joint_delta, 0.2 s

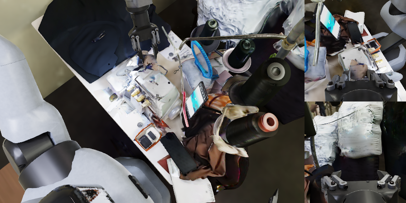R joints -98 61 71 134 41 -36 -29, 413 -319 241, 91 29 -29, 30 -96 -3, 90. L joints 88 45 -35 -90 -67 -26 75, 393 284 276, -20 -48 -85, -93 36 1, 41. Camera 138 -16 973, 22 25 -94, 75 -67 0

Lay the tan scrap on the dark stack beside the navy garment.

L495489505547489489541459
